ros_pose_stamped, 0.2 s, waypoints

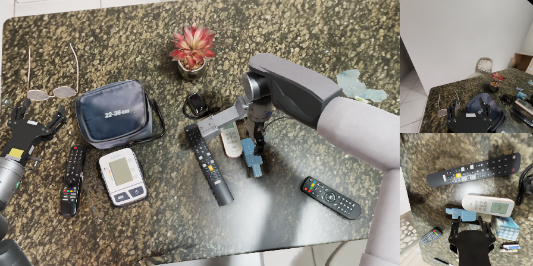R 419 -151 30, -24 -5 -97, 95 21 -24, 55. L 462 320 241, 91 -27 -30, -28 -96 1, 70. Camera 182 3 986, 27 -1 -96, -5 -100 0
right_pose: {position: {x: 0.4187, y: -0.1510, z: 0.0296}, orientation: {x: -0.623, y: -0.773, z: 0.095, w: 0.079}}
right_gripper: {position: 0.0554}
left_pose: {position: {x: 0.4621, y: 0.3199, z: 0.2415}, orientation: {x: 0.798, y: -0.111, z: 0.586, w: 0.090}}
left_gripper: {position: 0.0704}

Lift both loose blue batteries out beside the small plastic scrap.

right_pose: {position: {x: 0.4177, y: -0.1539, z: 0.0233}, orientation: {x: -0.623, y: -0.772, z: 0.094, w: 0.078}}
right_gripper: {position: 0.0562}
